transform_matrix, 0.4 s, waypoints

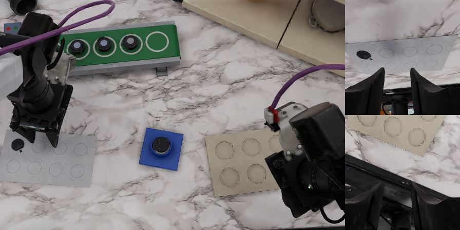R 171 -197 116, 27 17 -95, 52 -86 0, 43. L 276 258 47, -5 1 -100, -16 -99 0, 37. Camera 23 18 853, 35 0 -94, 3 -100 1
right matrix: 0.812 0.516 0.272 0.171 0.488 -0.857 0.167 -0.197 0.319 -0.002 -0.948 0.116; gripper: 0.043
left matrix: 0.987 -0.156 -0.047 0.276 -0.156 -0.988 0.010 0.258 -0.048 -0.003 -0.999 0.047; gripper: 0.037

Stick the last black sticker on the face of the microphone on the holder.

right matrix: 0.813 0.516 0.271 0.171 0.488 -0.857 0.168 -0.197 0.319 -0.004 -0.948 0.116; gripper: 0.044
left matrix: 0.999 -0.032 -0.002 0.280 -0.032 -0.999 -0.005 0.322 -0.002 0.005 -1.000 0.031; gripper: 0.036
